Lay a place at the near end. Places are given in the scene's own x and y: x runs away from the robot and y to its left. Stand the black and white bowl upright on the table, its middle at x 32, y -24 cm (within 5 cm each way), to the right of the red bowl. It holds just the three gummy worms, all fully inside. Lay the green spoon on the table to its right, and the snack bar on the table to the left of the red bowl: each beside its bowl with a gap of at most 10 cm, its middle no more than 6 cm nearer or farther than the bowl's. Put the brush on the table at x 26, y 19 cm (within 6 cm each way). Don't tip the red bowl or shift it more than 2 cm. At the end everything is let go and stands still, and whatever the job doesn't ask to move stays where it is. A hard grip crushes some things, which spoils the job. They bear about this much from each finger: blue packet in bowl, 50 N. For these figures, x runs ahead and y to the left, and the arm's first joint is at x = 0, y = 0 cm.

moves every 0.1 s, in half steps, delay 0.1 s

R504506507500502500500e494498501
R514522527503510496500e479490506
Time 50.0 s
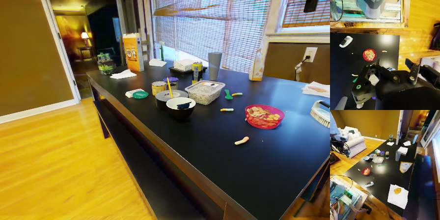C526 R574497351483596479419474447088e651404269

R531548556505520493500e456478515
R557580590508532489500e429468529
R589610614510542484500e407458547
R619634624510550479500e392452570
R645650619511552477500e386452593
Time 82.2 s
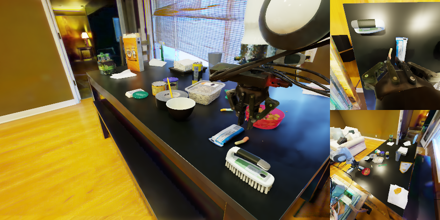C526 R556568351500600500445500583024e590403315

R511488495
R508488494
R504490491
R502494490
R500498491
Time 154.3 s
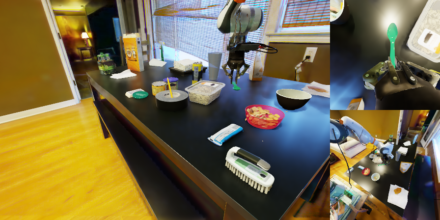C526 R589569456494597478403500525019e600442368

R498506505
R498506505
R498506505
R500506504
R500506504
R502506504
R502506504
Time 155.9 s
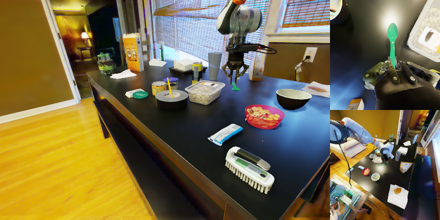C526 R589570456495597478403500525019e600444369

R559496511501468502490
R580496516499456503490
R592496518499446503490
R598498520499442503490
R566502516500456504490
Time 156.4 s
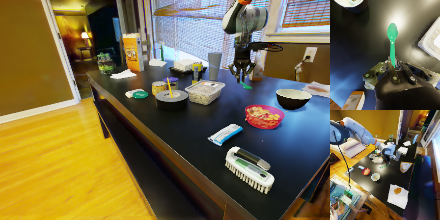C526 R603569459501597477400502503019e604444370

R562504507500454504490
R561504501499450503490
R571504485499446503490
R579506471499446503490
R573506463502454504490
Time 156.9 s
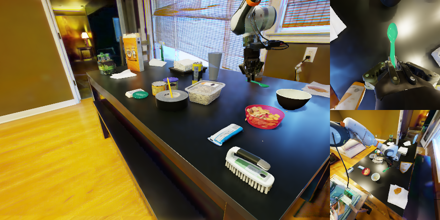C526 R617570459507597477403501476019e609443371

R569504445502458504490
R561496429504462504490
R558490415504462504490
R543486425504468504490
R544486418504470504490
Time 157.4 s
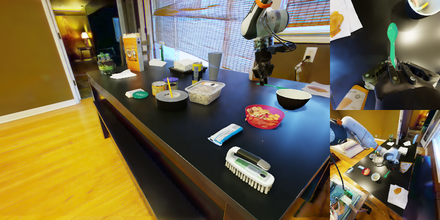C526 R630573451511597478410500456019e612439369

R546488414504468504490
R553490406504466504490
R543490420504472504490
R545498421504480504490
R545508421505484502490
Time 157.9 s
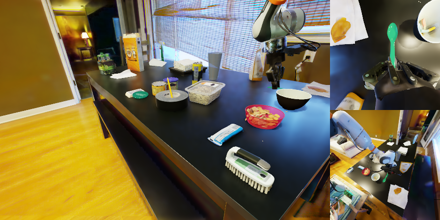C526 R638574439513597479417499444019e615432366

R538508434505488502490
R531516446505490502490
R522518460505492502490
R513514473505492502490
R509510482505492502490
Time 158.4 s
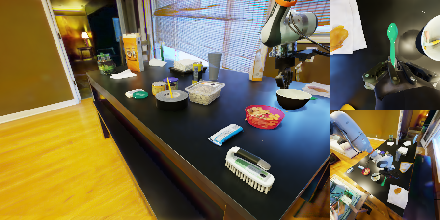C526 R642579431514597479419499442019e616430365

R508508489505492502490
R506508495505494502490
R506506495505494502490
R506506495505494502490
R506504495505494502514
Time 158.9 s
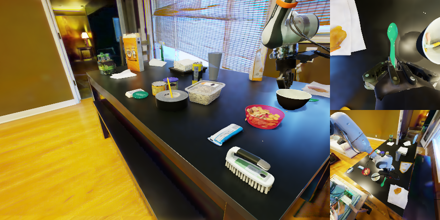C526 R643580430514597479419499441019e616430365

R504502496505494502513
R505502497505494502513
R505502497505494502505
R504502496504496503500
R504500494
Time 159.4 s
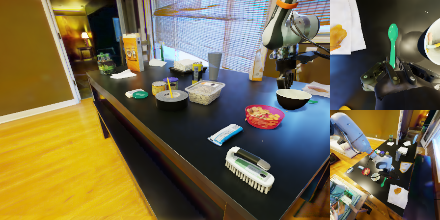C526 R643581430514597481420500439032e616430365

R502496495
R499494498
R497492499
R497492499
R497492499
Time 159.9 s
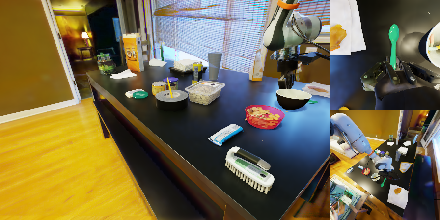C526 R643581430514597482421500439032e617430364

R499476498503500501500
R499460498504500503500
R499430498507500505500
R499404498511500508500
R500382496512500510514
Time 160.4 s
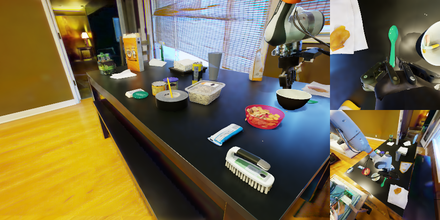C526 R643574431512598485421500439032e618424360

R498368492512500510514
R498370487510500511519
R495378482507500510510
R495400480505500509514
R495418482504500507506
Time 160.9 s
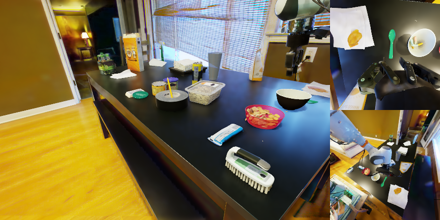C526 R643551432506600494421501439054e621412348

R496450484500500504505
R499474485
R501492488
R503500492
R502502495
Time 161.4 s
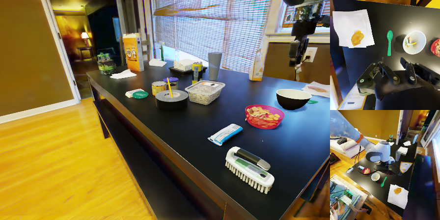C526 R643545430504600496421501439060e622407341

R503502496
hold
R504500503
R504498504
R504498507
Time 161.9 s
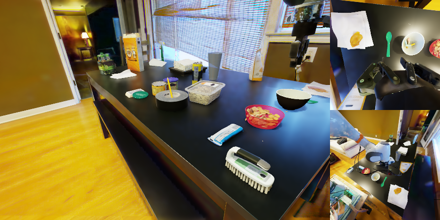C526 R643545429503600494421499439060e622407341

R504498507
R503500505
R502502504
R503504501
R503506501
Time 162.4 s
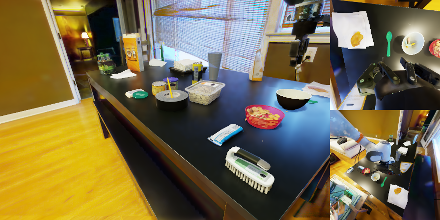C526 R643545430503600494421499439060e622407342

R503506501
R503504501
R501504502
hold
hold
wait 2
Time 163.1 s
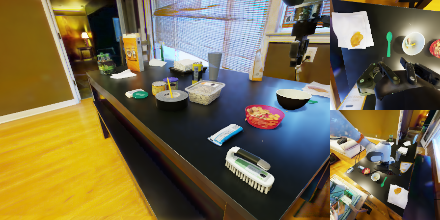C526 R643545430504600494421499439060e622407342

hold
hold
hold
hold
hold
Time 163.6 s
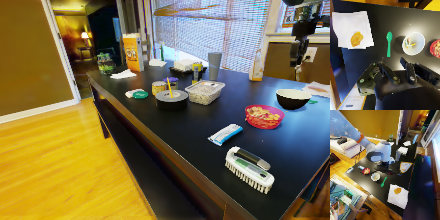C526 R643545430504600494421500439060e622407342

done
